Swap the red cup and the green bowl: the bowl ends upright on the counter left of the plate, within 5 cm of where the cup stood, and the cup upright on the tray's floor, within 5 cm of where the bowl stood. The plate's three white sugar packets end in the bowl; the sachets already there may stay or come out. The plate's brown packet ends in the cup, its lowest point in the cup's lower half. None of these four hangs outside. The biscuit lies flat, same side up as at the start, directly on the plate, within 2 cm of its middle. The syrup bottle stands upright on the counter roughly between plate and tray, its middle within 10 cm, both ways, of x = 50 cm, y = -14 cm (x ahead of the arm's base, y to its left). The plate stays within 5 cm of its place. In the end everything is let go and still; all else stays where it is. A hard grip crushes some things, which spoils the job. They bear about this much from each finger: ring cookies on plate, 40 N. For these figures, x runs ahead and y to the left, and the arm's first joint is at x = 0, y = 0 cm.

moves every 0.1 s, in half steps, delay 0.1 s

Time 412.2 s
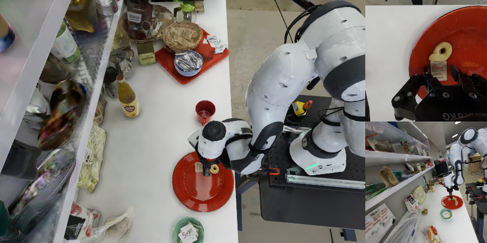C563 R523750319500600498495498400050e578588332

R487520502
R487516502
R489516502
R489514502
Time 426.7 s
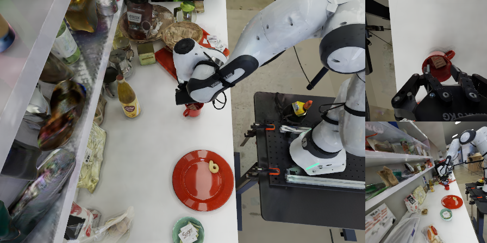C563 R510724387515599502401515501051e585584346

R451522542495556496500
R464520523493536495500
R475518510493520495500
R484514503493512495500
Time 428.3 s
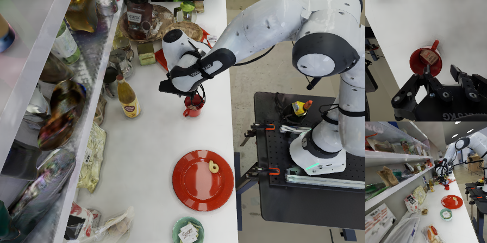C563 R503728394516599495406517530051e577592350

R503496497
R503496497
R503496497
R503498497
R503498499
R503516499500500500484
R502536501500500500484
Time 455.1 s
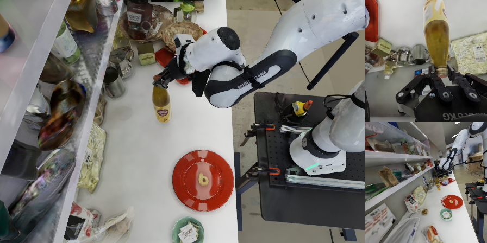C563 R476678380437575519467496406031e605574342

R614426477511496510490
R618424474508496513490
R608434473508496513490
R595444477506498513490
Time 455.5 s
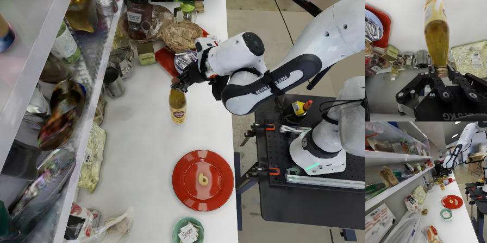C563 R492678377438576521466499406031e617571335

R566464483508496513490
R539480491508496513490
R513482498508496513490
R497480503509496512490
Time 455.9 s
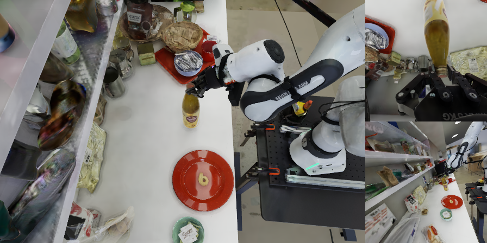C563 R504682373438576521465498406031e625570334

R483466507509494512490
R476454508510494512490
R473446509510494514490
R473442509510494514490
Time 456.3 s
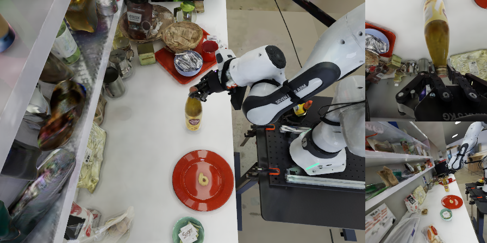C563 R507686373439576521465498406031e624570335

R473442509510494514490
R474442508509494512490
R478448507507496511490
R483458505505496508490
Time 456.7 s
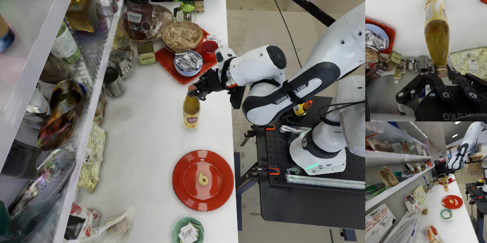C563 R505683373436574522466499406031e624570336

R492470504502498505490
R500486500
R504498501
R506506500
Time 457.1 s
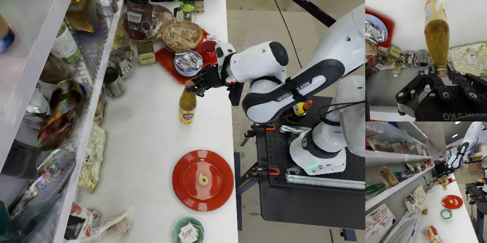C563 R502677374433571523467500405031e626570335

R506510500
R506510500
R504508499
R503506499
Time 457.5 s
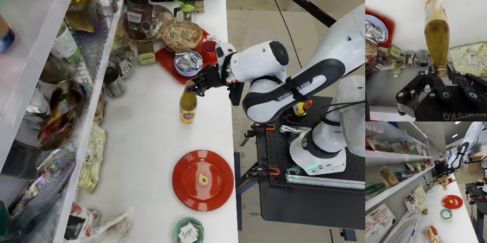C563 R503678374434571523467500406031e626570335

hold
hold
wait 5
R500516500
R500532500
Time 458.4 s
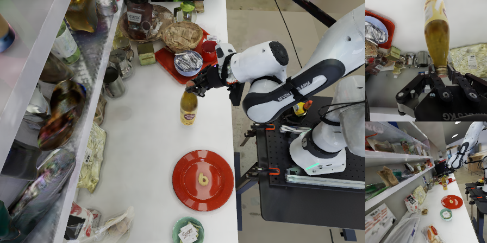C563 R503679374434572522467500405031e626570335

R500548500
R497560501
R494556500
R490548498
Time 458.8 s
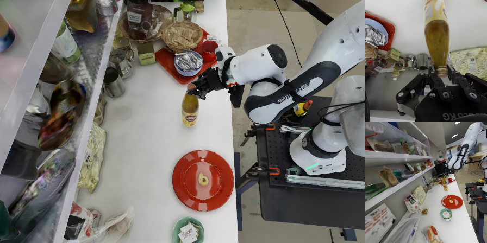C563 R504684374435573522469500405031e623570337

R490538498
R487530500
R489518500501502504490
R489510502501502504490
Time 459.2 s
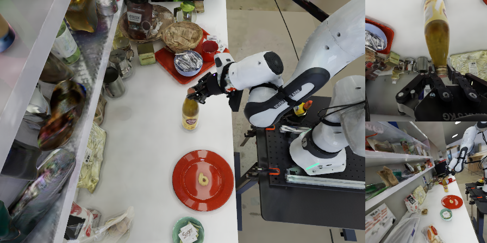C563 R505690374435573522469501405031e616571338

R489502502500504506490
R489502502500504506490
R489502502501504504490
R489502502
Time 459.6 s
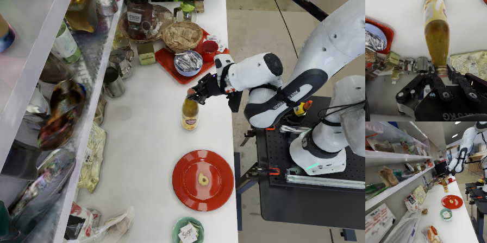C563 R504690374435573522469501405031e615571338

R490502503
R492500504
R496500505
hold
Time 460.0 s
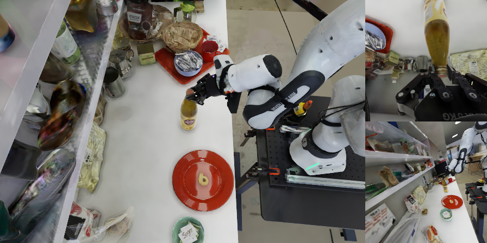C563 R503690374434572523468500405031e613571338

hold
hold
hold
hold
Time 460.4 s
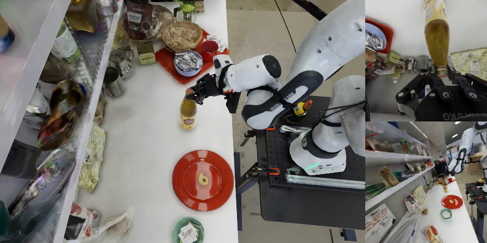C563 R503690374434572523467500406031e612572338

hold
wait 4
R503500499500498500539
R503498499498498499539
R508486496498500499539
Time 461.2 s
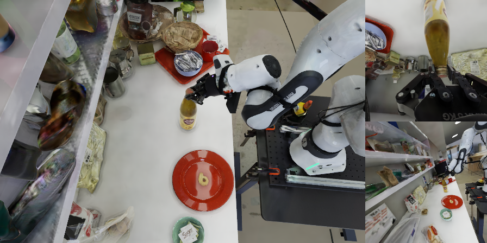C563 R502689374433571524467500406035e613571338

R522488493498498495531
R539476486497500490522
R552464478496500488513
R561448471494498487505
